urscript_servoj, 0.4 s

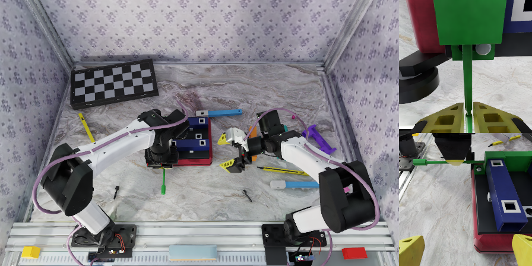R joints 18 81 42 -19 -61 -54, 232 -77 134, -2 91 -42, 100 2 0, 76. L joints -44 93 71 -68 1 -43, 203 114 99, -2 1 -100, 2 -100 -1, 5. Camera -170 -2 953, 50 0 -86, 0 -100 0
servoj([0.3141, 1.4217, 0.7364, -0.3324, -1.0584, -0.9505]) # right
rq_move(47) # right
servoj([-0.7662, 1.6255, 1.2318, -1.1939, 0.0138, -0.7573]) # left
rq_move(241) # left

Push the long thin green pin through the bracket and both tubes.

servoj([-0.7565, 1.6398, 1.2470, -1.1959, 0.0146, -0.7526]) # left
rq_move(255) # left
